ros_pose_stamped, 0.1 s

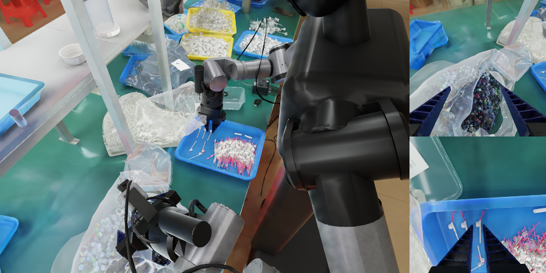R 327 -174 16, 0 0 -100, -100 0 0, 21. L 337 329 234, 77 -20 -61, -27 -96 -2, 103. Camera 99 483 819, 23 -59 -77, -93 -36 0
right_pose: {position: {x: 0.3265, y: -0.1740, z: 0.0156}, orientation: {x: -0.707, y: 0.707, z: -0.002, w: 0.001}}
right_gripper: {position: 0.0206}
left_pose: {position: {x: 0.3375, y: 0.3290, z: 0.2345}, orientation: {x: 0.888, y: -0.127, z: 0.440, w: 0.049}}
left_gripper: {position: 0.1034}

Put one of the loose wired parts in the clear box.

right_pose: {position: {x: 0.3257, y: -0.1772, z: 0.0154}, orientation: {x: -0.707, y: 0.707, z: -0.002, w: -0.001}}
right_gripper: {position: 0.0000}
